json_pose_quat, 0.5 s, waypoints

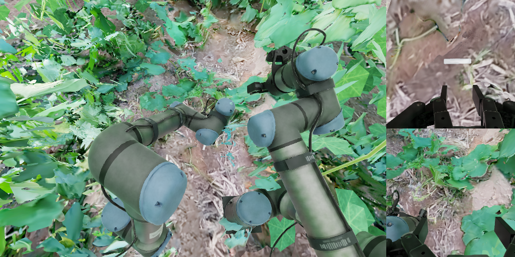R 378 -297 462, 47 2 -88, 2 -100 -1, 88. L 361 -140 109, 4 7 -100, 94 -34 1, 37. Camera -90 -13 1038, 48 -3 -87, -4 -100 1
{"right": {"position": [0.378, -0.297, 0.462], "rotation": [0.009, -0.970, -0.010, -0.243], "gripper": 0.088}, "left": {"position": [0.361, -0.140, 0.109], "rotation": [0.019, -0.817, -0.575, -0.037], "gripper": 0.037}}

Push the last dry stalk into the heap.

{"left": {"position": [0.363, -0.148, 0.017], "rotation": [-0.013, -0.818, -0.575, 0.000]}}
